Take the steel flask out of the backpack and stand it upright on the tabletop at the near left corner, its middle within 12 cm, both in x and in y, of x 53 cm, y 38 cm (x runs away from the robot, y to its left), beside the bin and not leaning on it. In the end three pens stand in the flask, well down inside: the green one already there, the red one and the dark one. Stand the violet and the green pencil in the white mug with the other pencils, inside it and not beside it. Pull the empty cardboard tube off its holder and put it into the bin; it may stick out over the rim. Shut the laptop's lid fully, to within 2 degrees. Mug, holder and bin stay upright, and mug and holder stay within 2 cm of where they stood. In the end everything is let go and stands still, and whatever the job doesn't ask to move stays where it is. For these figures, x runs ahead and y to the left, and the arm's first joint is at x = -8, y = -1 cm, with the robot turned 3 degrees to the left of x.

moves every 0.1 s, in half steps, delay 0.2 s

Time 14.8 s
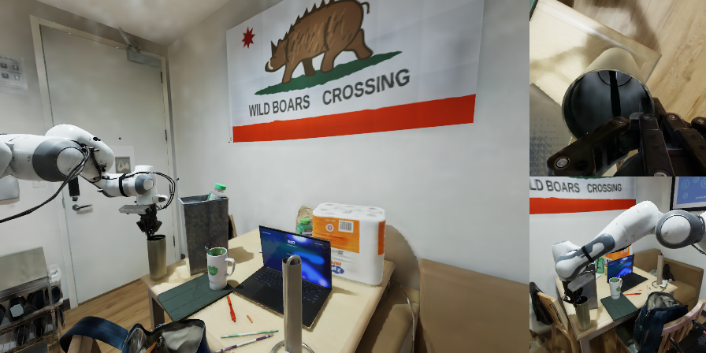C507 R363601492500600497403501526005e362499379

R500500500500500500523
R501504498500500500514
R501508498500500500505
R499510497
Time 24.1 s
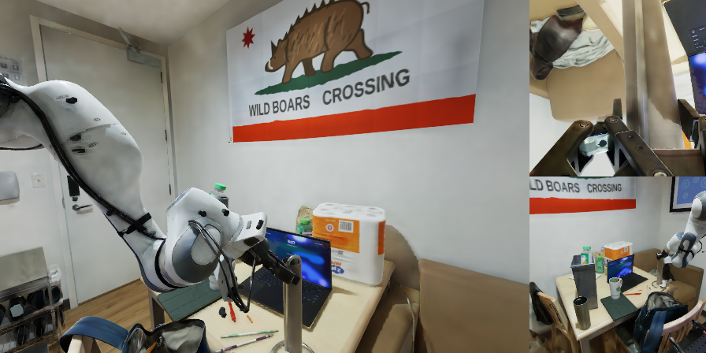C507 R520581383568567530460499592054e396480335

R511504505
R507504504
R503502503
R502502501
R501500498500500500460
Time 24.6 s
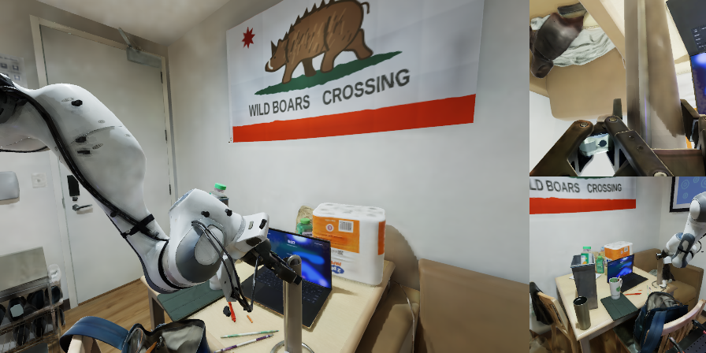C507 R521581384569566530460501591054e397481337

R499498497502500501460
R498498499502500501460
R498498499502500501460
R499500497502500501460
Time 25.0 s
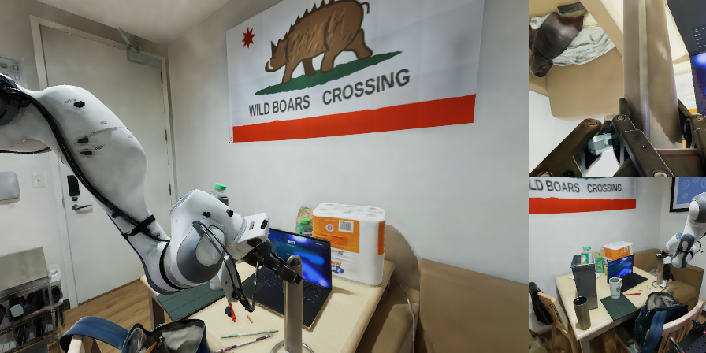C507 R522581384569566530459501591043e397481337

R499500497502500501460
hold
R496500501
R495502503
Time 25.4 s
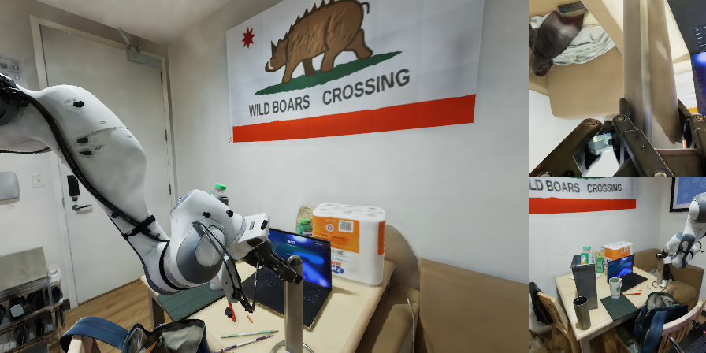C507 R522581383569566530460501591043e397481337

R495500503
R495500503
hold
hold
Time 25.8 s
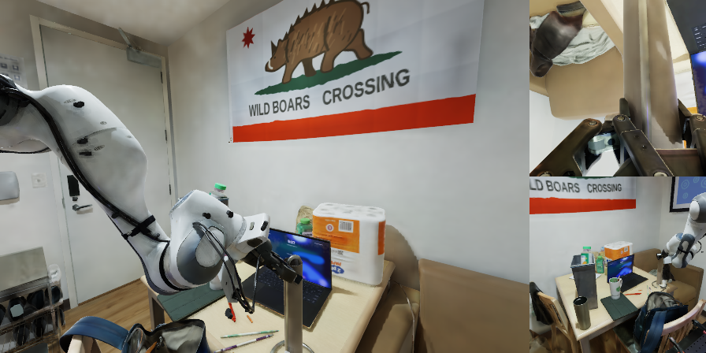C507 R522581384569566531459500591043e397481337

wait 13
R499492497
R499486497
R501468498
R499452497
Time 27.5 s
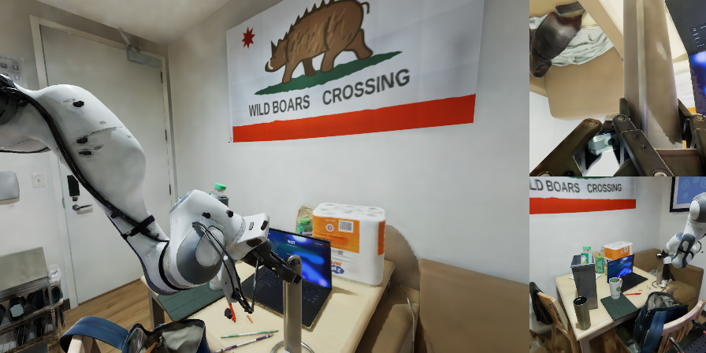C507 R521581384569566531459500591043e397481336

R499434497
R499418496
R501406496
R504398495496504501490
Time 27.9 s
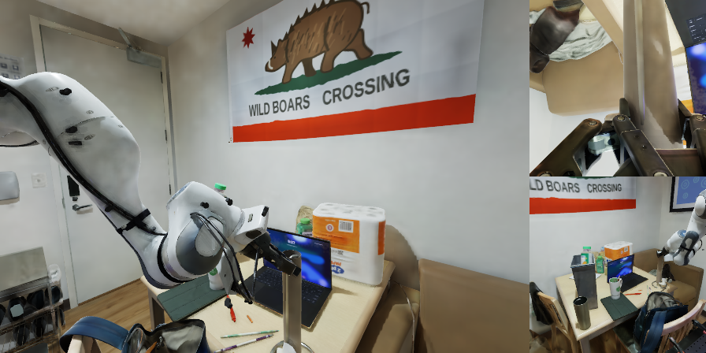C507 R521575384569565533458499591043e395478331

R506394494496504501490
R506394495494502500490
R506396495494500500490
R501402496
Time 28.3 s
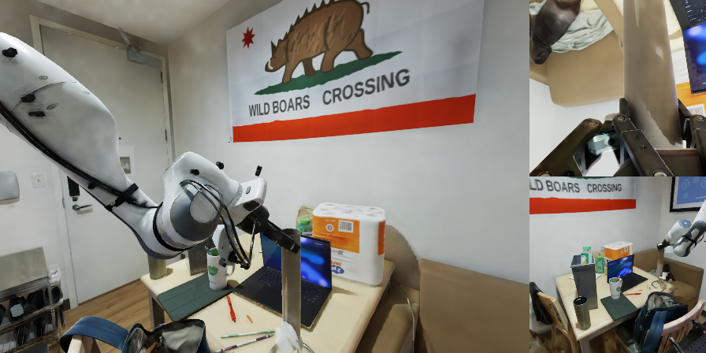C507 R521559384569565532460498591043e390473320

R499404497495500503490
R497404497496500505490
R497402495496500505490
R499396497
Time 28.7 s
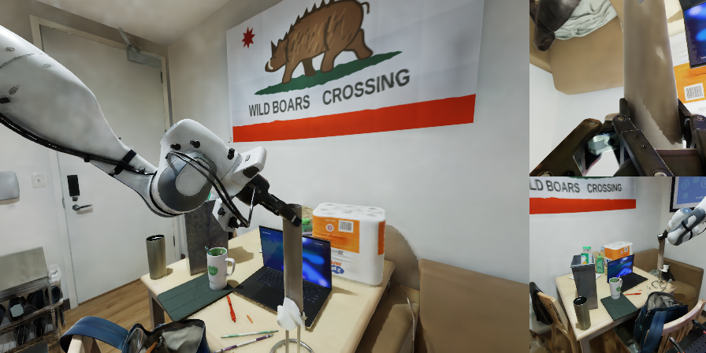C507 R522542384570564531460500592043e382469317

R501392498
R502392501
R502390501
R504390501
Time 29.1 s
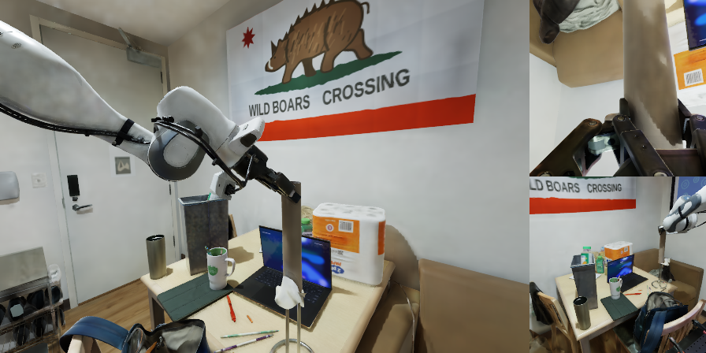C507 R521527383570565529461501592043e374467319

R503390503
R503388503503496505490
R506384502503496505490
R506380502503496505490
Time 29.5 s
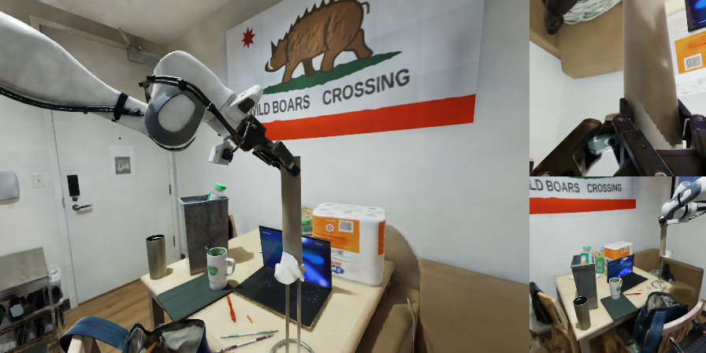C507 R521511383571565528461502592043e369465321

R493386517505490506490
R482394530505486506490
R451428564505470504490
R425456592506456502490
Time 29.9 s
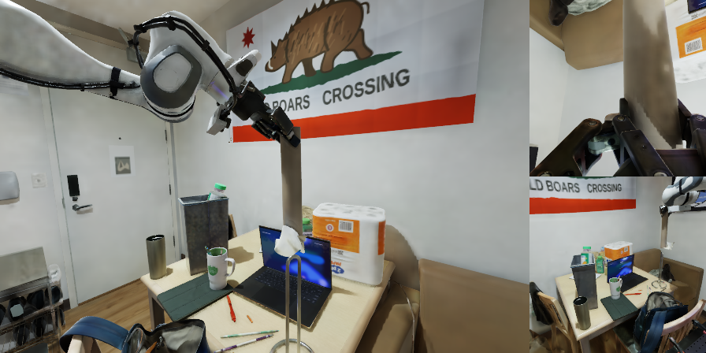C507 R521495383571565527462503592043e367465321

R403480612504446499490
R391494617503442499490
R385502615503442497490
R384504613503442497490
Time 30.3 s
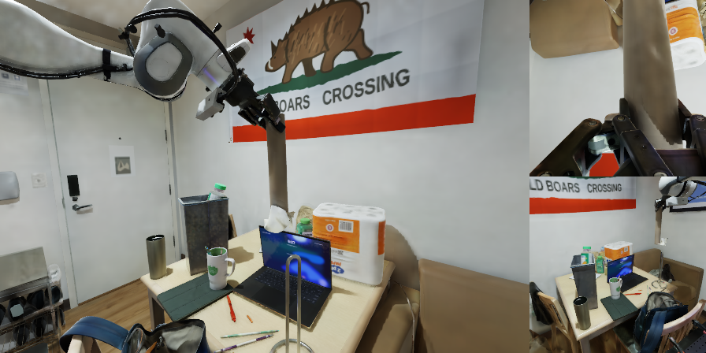C507 R510486397565563542444502583043e362465323

R382504610503442497490
R384502611501440496490
R384500613504440495490
R385500615504440495490
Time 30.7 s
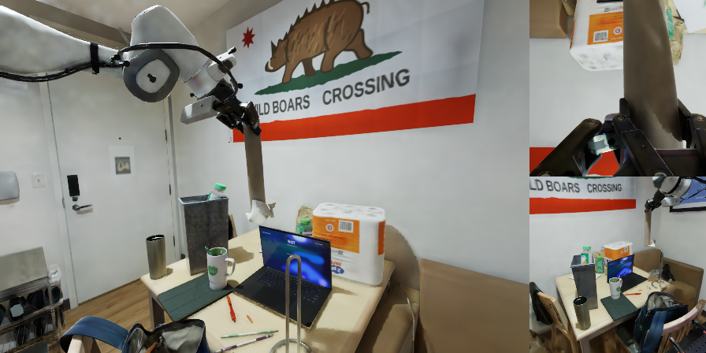C507 R495486413554562557426504567043e356464323

R385500615506440495490
R386500618506440495490
R388498618508444496490
R389494621507450498490
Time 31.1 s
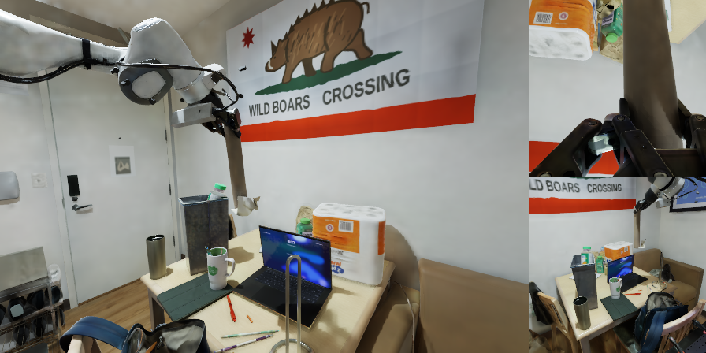C507 R475487432536561570409507541043e353464323

R392494626508464500490
R395492631508476502490
R395490635510486503490
R401490637510494503490
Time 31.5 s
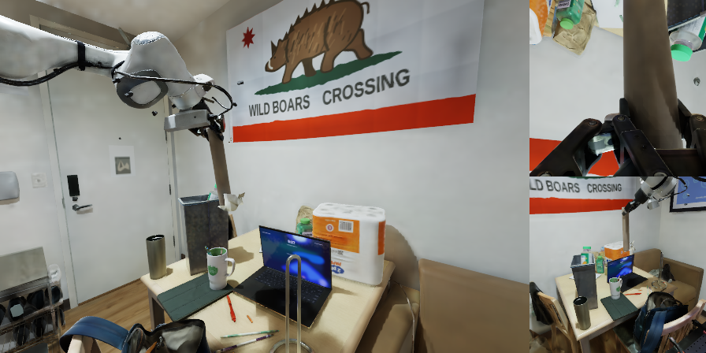C507 R457488447523561576403510522043e352464323

R404490636508496502490
R406492636507498504490
R407490637508498507490
R409490637510498507490
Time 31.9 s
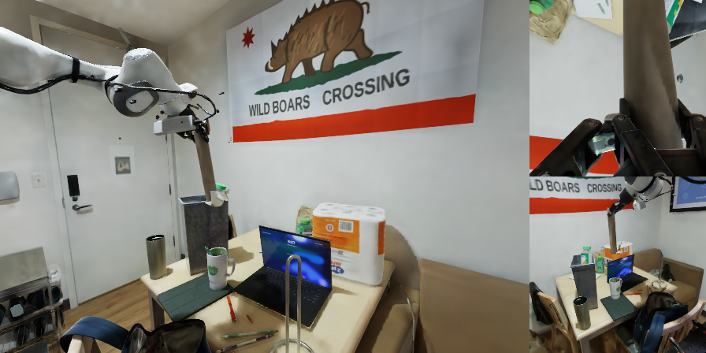C507 R439488465521561577402512518043e352464325

R411490638510498509490
R411490640510496509490
R414488637511496512490
R419488632511496512490
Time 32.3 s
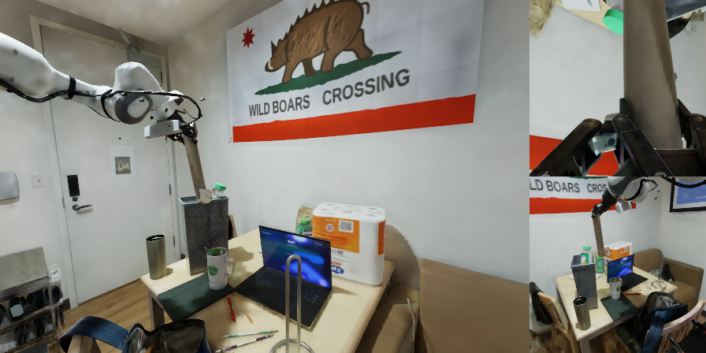C507 R422489482523561576403514518043e357465329

R437488617510496514490
R449490604509498513490
R471492579507498513490
R485496562505498512490
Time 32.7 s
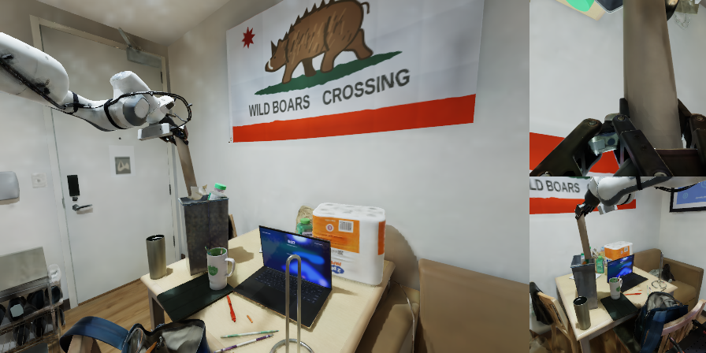C507 R409489496522560577403514518043e364467334

R500498542503500509490
R508498530501500509490
R510498522500500508490
R509498518500500508490
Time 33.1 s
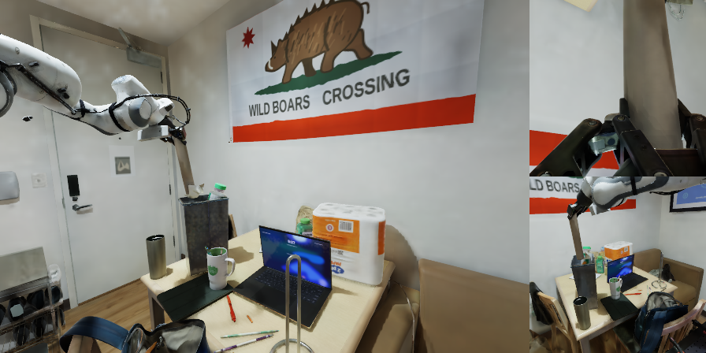C507 R403488504521558579402511517043e369470340

R509500518500500508490
R508502515500500508490
R506502514500500506490
R503502511
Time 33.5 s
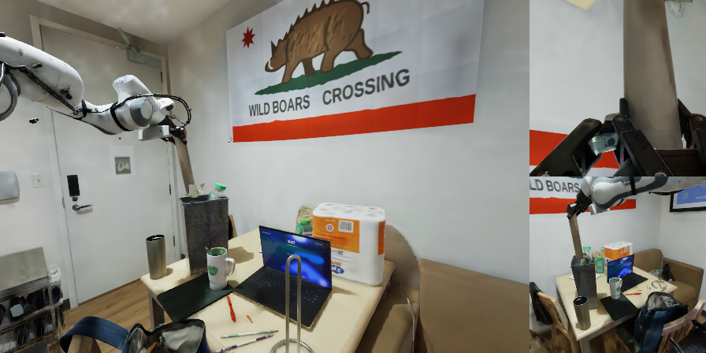C507 R404488504520558579402511517043e370470340

R500500506
hold
hold
R499498497
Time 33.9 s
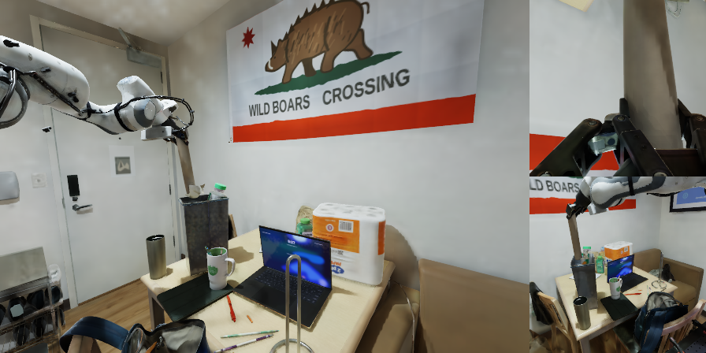C507 R405488507519558579402508517043e372472342

R499500496
R499500496
R499500496
R499500496
R499500496
R499500496
R499500496
R499500496
R499500496
R499500496
R499502496
R501502496
R501504496
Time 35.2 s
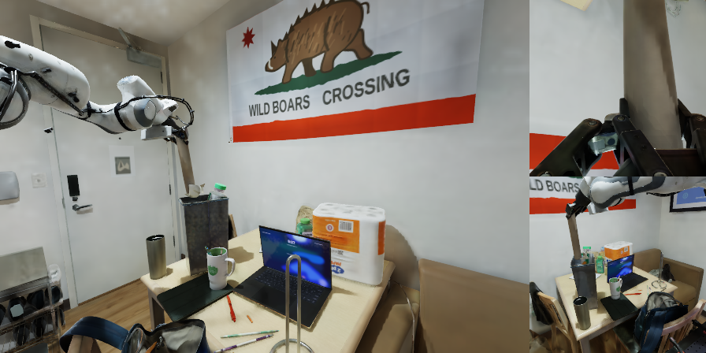C507 R405488507519558579402508517043e372472342

R499504497
R499504497
hold
hold
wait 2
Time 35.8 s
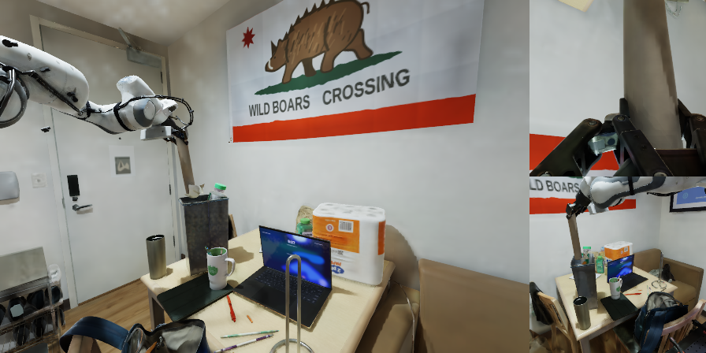C507 R404488506519558579402508518043e371471342

hold
R499504502
R497510503498500499490
R491526508496500499490
R485540514495500496490
R479560521494500494490
R477572526494502492490
